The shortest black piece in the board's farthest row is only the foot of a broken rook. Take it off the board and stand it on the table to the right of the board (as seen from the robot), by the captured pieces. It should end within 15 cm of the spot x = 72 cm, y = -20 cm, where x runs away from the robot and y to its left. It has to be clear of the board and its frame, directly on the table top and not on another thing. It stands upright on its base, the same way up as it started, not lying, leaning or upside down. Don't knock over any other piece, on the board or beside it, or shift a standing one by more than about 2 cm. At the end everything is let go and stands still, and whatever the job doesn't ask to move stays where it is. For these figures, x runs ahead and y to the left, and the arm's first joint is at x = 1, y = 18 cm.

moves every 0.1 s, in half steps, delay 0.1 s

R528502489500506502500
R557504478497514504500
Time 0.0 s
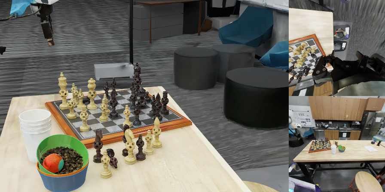C520 R411573600509595531478471593088e294485547

R561504476497514504500
R581506470495522503493
R593506466493526505493
R600506463493530507494
R606506462491534506492
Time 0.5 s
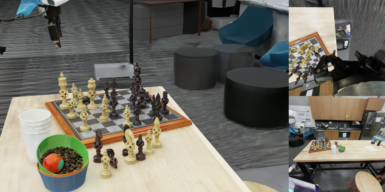C520 R422574595509595529490472595081e302483550

R610506463490536508492
R597506469491532506494
R599506469491534506494
R599506467490538508493
R584504474493532507494
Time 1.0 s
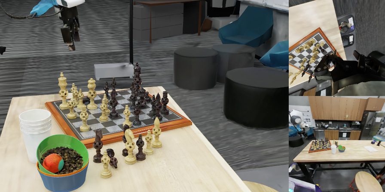C520 R438576588510597523512476596067e317483553

R586504473492534509493
R591504469490538508493
R574502475492532509494
R578502473492534511494
R583504470492538513494
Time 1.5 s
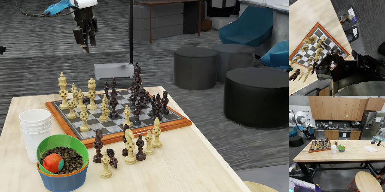C520 R450577584511598518531480593059e328484554

R567500475492530509495
R574502473492532511494
R581504470492536511493
R568500473492530511495
R577502469492534511493
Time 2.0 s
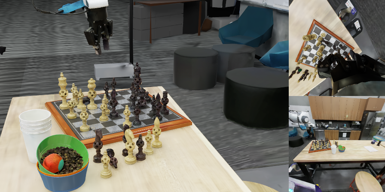C520 R464578579509599511552486584047e341487555

R583504466492536511493
R575504469492532509495
R581508466492532511492
R586514462492534511492
R583512466492532511492
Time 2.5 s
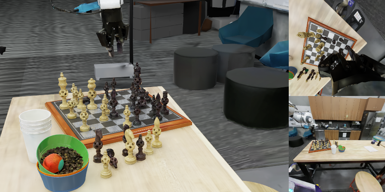C520 R476579574506600506568491573031e354493555

R588522465492532509500
R591530465492532509500
R593536466492532509500
R585546468492526509500
R574550475493520507500
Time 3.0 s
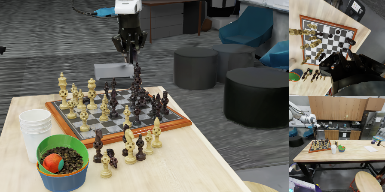C520 R490585568502600503580497559031e368503556

R560550480493514505500
R549542484493510505500
R535524488495508503500
R524516490496506501500
R516514493496504501500
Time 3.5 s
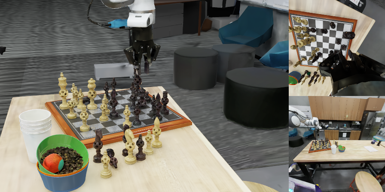C520 R498594566500600502584499555031e378513556

R509514494
R507514493
R507516493
R507516493
R509516494
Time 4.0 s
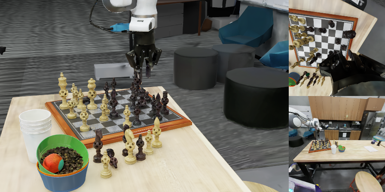C520 R498598566499600502584500555031e379515556

R511512494
R511506494
R511502494
R511498494
R511498494
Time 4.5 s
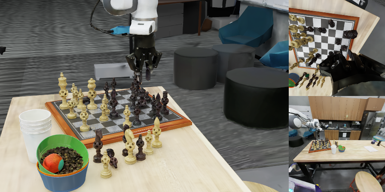C520 R498599565499600501584500554031e380516556

R511498494
R509500495
R506500499
hold
hold
hold
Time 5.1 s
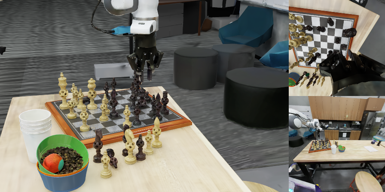C520 R500599565500600500584500554031e380517557

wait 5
R502524500
R506546499
R508566499
R506576499
R502570500
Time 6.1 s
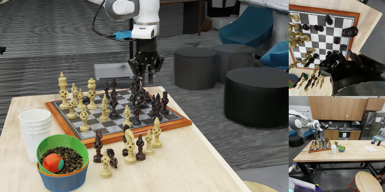C520 R501606565500600500584500554031e382519557

R498558500
R496536501
R492518501
R492506501502500500469
R490500500502500500469
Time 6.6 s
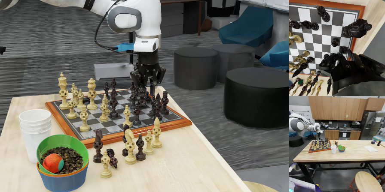C520 R502614565500600500584501554030e384523557

R490500500502500500471
R490500500502500500482
R490500500502500500488
R490500500502500500488
R490500500502500500488
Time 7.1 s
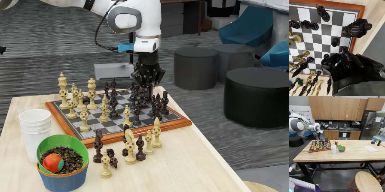C520 R502614565500600500584500554012e384523557

R490500500
R490500500
R490500500
R491500503
R495480503
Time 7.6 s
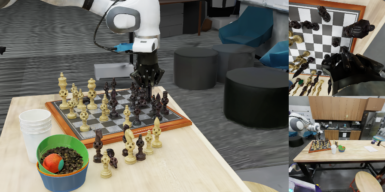C520 R501614565500600500585500553012e384521557

R498462502
R500430502
R498404502
R500378502
R502364502
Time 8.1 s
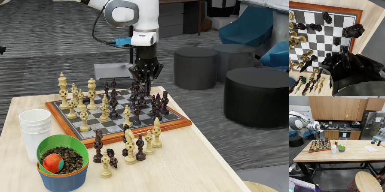C520 R500605564500600500585500553012e381518557

R506372503
R508388503
R509428504
R512462502
R512486502
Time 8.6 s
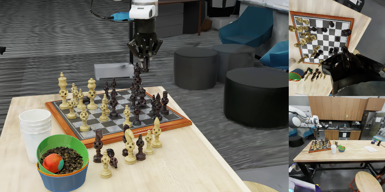C520 R500586565501600501585499553012e379514556

R510496502
R512496502
R512496502
R516494503
R520488502
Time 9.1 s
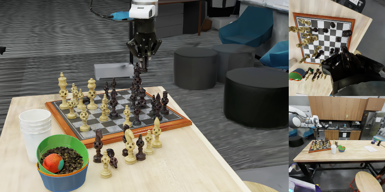C520 R498588565498600500585502553012e379515557

R520482502
R518478501
R512480500
R506486499
R500496500
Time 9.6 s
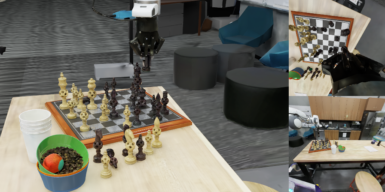C520 R501585565500600500584500554012e381517557

R498502500
R498504500
R498504500
hold
hold
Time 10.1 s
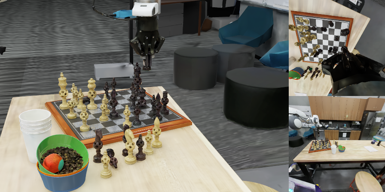C520 R501586565500600500584500554012e381518557

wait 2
R495500471
R492500440
R491500435
R487500423
R484500416
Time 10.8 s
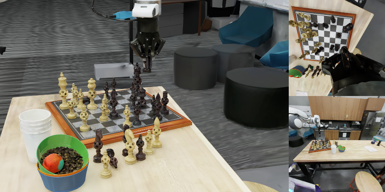C520 R501586558499600499584501554012e381518555

R482498409
R481496434
R481494434
R482492432
R482492420
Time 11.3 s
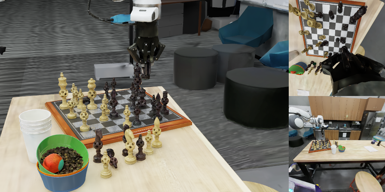C520 R500587541498600499585502553012e381517550

R483494434
R484494430
R482496428
R482496418
R485496434
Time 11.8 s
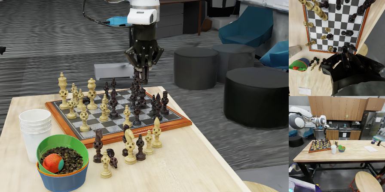C520 R498586526498600499585502553012e380516545

R486494430
R486494428
R486496418
R489496435
R492502432
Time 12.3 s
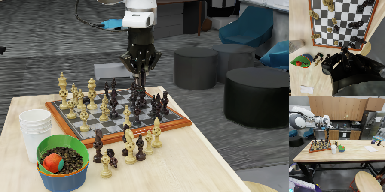C520 R496586512498600500585501553012e379517540

R495510428
R497518416
R500518433
R506540442
R511558451
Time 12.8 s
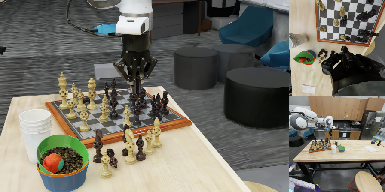C520 R492589499498600501585501553012e379518536

R511574451
R511562461
R507570471
R505574483
R504578489
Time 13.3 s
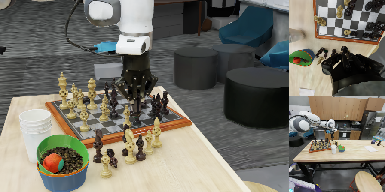C520 R493601492498600500585501553012e382522533

R503560494
R501554496
R501544496
R500540498
R500538498
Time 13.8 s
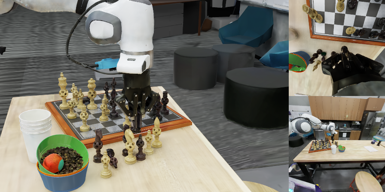C520 R494612492498600500585501553012e383525532

R502532498
R502528498
R502524500
R502524500
R502524500
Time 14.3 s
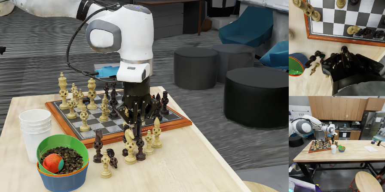C520 R493616492498600500585501553012e384526532

R502524500
R502518500
R502512500
R502506500
R502504500
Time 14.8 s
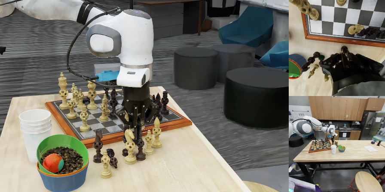C520 R494619491498600500585501553012e384527532

hold
hold
R497500504
R497500504
R497500504500500500519
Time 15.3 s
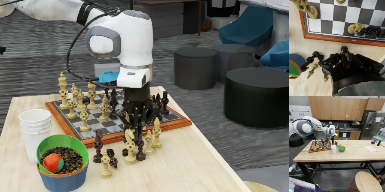C520 R494619491500600500584500554012e384527532

R497498504500500500519
R497496504500500500519
R495492503500500500510
R496466499
R496444499
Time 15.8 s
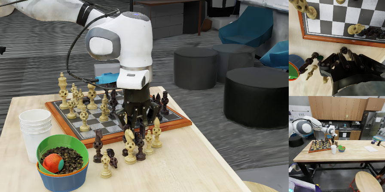C520 R494620492500600500584500554031e384526532

R496412499
R494388499
R492368501
R492358499
R495370495
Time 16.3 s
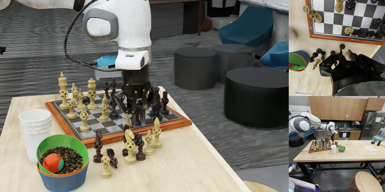C520 R494605492502600501584498554031e381521533

R497384493
R497426491497500506500
R499460492497500506500
R499486492497502506500
R499496492497502506500
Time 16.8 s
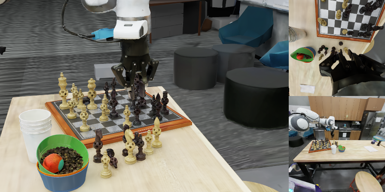C520 R494589493502600501584497554031e379518533

R499496492497502506500
R500496490497502506500
R504494489
R510490490
R512488492
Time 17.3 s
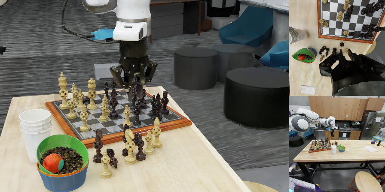C520 R493590492499600502584500554031e380520533

R511488496
R507490497
R502494500
hold
hold
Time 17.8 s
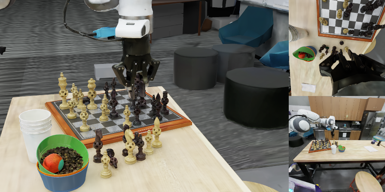C520 R494588491500600500584500554031e381521532

hold
hold
hold
hold
hold
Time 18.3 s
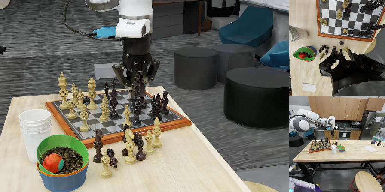C520 R494588492500600500585500553031e381521532

hold
hold
hold
hold
hold
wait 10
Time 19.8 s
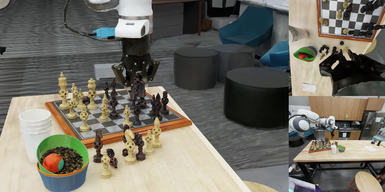C520 R494588492499600500585500553031e381521533

hold
hold
hold
hold
hold
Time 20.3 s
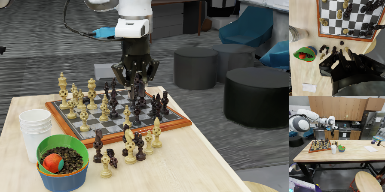C520 R494588492500600500585500553031e380521533

done
